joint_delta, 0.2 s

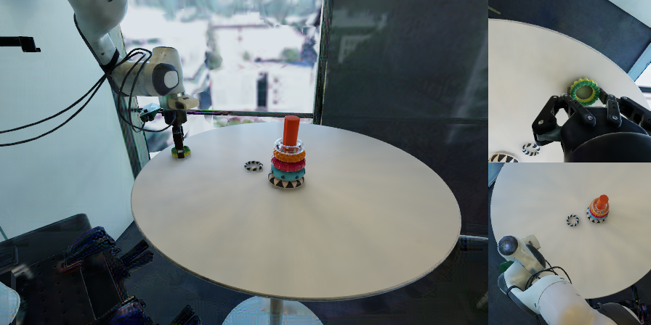R joints 32 39 2 -104 -3 144 63, 536 365 7, 0 0 -100, 44 90 0, 67. Camera 190 -439 394, 55 70 -46, 78 -63 -2

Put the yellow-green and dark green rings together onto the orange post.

R484442499476510464490475
